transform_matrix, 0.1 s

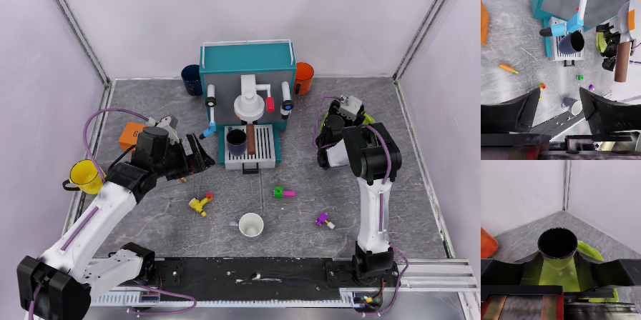R 520 -343 64, 78 -63 -1, -63 -78 0, 62. L 259 151 180, 63 -43 -65, -3 -85 53, 84. Camera -162 11 952, 49 3 -87, 1 -100 -2
right matrix: 0.013 -0.631 0.775 0.520 -0.004 -0.775 -0.631 -0.343 1.000 0.005 -0.013 0.064; gripper: 0.062
left matrix: 0.777 -0.031 0.629 0.259 0.312 -0.849 -0.427 0.151 0.547 0.528 -0.649 0.180; gripper: 0.084

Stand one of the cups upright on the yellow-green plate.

right matrix: 0.003 -0.629 0.777 0.520 -0.007 -0.777 -0.629 -0.343 1.000 -0.003 -0.007 0.058; gripper: 0.021
left matrix: 0.777 -0.031 0.629 0.259 0.312 -0.848 -0.427 0.151 0.547 0.528 -0.649 0.180
